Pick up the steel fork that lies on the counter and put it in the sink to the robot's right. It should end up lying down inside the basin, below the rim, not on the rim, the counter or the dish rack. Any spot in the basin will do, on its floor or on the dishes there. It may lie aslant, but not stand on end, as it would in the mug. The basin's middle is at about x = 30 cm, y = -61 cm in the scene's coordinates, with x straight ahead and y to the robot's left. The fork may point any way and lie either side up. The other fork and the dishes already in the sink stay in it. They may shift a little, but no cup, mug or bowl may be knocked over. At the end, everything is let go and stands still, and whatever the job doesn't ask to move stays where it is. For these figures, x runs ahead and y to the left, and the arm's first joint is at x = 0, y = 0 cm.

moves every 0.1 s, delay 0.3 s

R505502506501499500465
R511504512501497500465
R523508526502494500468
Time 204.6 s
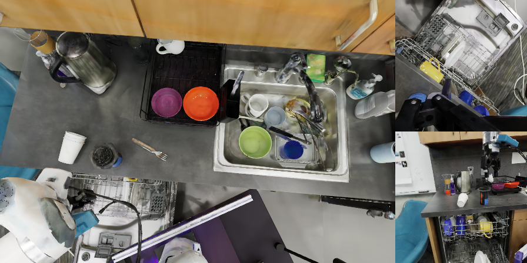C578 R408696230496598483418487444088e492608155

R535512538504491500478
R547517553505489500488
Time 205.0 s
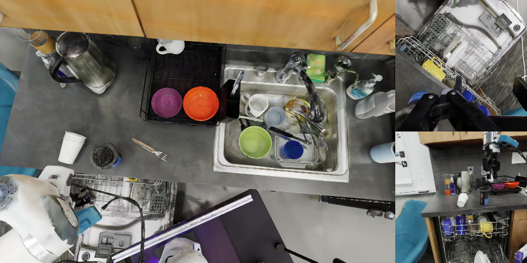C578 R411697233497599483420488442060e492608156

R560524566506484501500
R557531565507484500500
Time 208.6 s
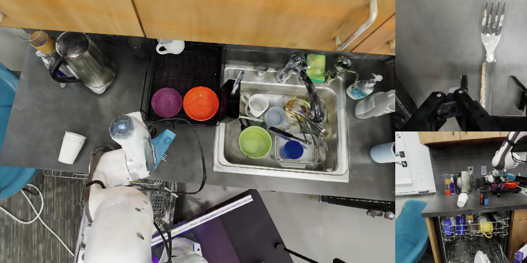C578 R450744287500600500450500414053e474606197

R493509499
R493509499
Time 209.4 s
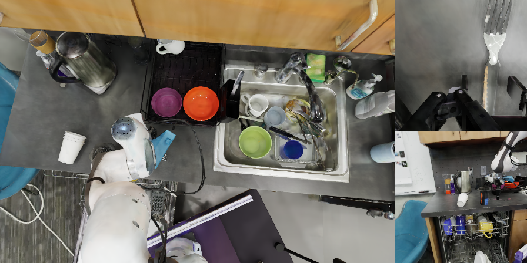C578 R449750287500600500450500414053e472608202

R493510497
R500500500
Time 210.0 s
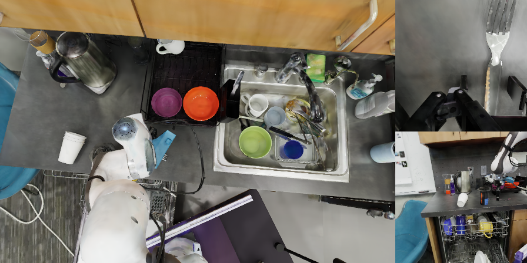C578 R449751287500600500450500413053e471608203

R500500500500500500460
R500498498500500500460
R501497495499500500462
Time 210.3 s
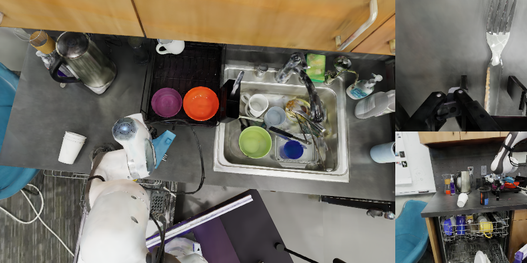C578 R449751288500600500450500413049e471608203

R501497495499500500472
R501498494499500500481
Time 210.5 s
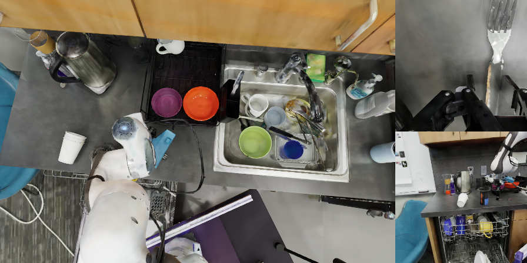C578 R449750288499600501450501413029e471608203

R501498494499500500484
R501498494499500500484
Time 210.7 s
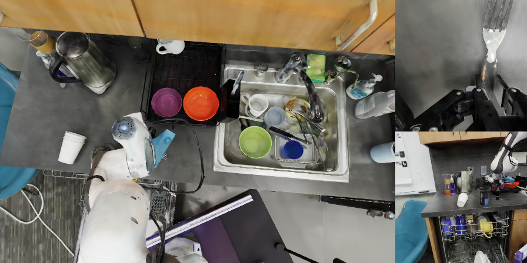C578 R449750288499600501450501413017e471608203

R501498494499500500484
R501498494
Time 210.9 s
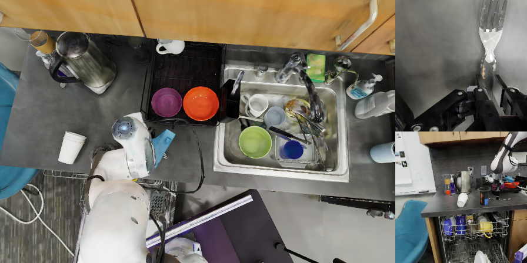C578 R449750288499600501450501413017e471608203

R501498494
R501498494
R501498494
R501490495
R501481496
R505464496
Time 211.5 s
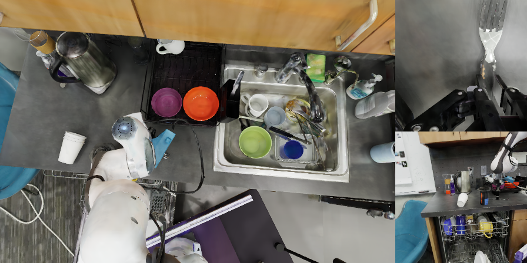C578 R449750288500600501450500413017e471608202

R510449496
R533447488502499499490
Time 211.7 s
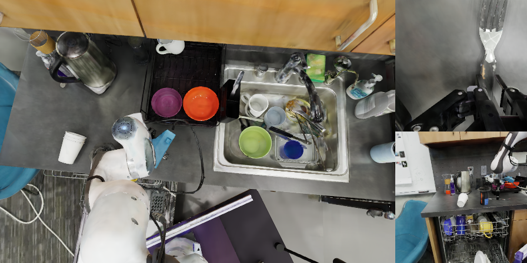C578 R449749287499600499450499413017e472607201

R553451480502498499490
R572468475502498499490
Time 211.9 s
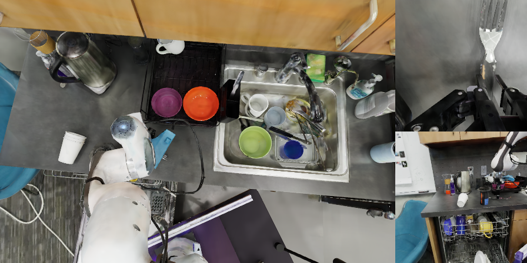C578 R449746286499600499450498413017e473607199

R582482472502497500490
R586492476502496500490
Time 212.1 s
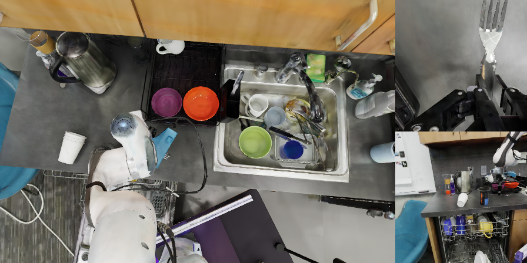C578 R455736285500600499451499413017e479605190

R586496481502495500490
R586497488502495500490
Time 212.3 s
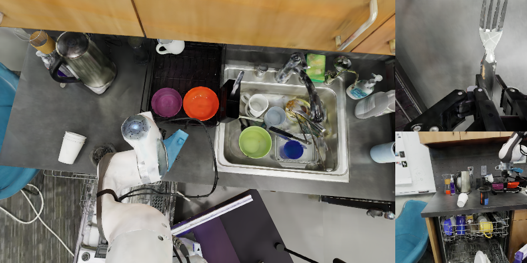C578 R468733281500600499452499412017e484604183

R585496493501495499490
R586497497501495499490
